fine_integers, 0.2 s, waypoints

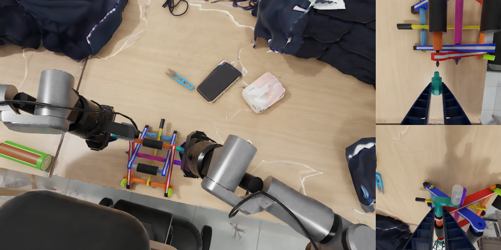R 284 -77 126, 17 38 -91, -98 -5 -20, 13. L 277 131 120, 1 -21 -98, -100 -7 0, 17. Camera 189 -120 911, 21 6 -98, 26 -97 0
28402,-7687,12607,-20083,18410,1910,1264,27657,13129,11971,21853,-20316,2359,1652

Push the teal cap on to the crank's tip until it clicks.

28389,-7661,12617,-20084,18427,1895,0,27509,12802,11977,21761,-20362,2382,0
